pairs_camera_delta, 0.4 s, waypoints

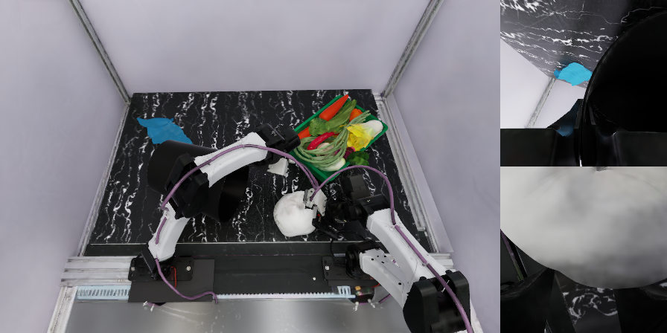R 226 184 920, -58 28 77, 28 -82 51, 60. L -29 -35 951, -29 5 96, -25 96 -13, 6. Camera 936, -2 -52 -86

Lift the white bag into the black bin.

R: position x=-55 y=-27 z=+7 rotation rx=+6.2 ry=-7.6 rz=+6.9 grip=+1 | L: position x=+8 y=+0 z=+5 rotation rx=+1.1 ry=+2.6 rz=-2.9 grip=-6
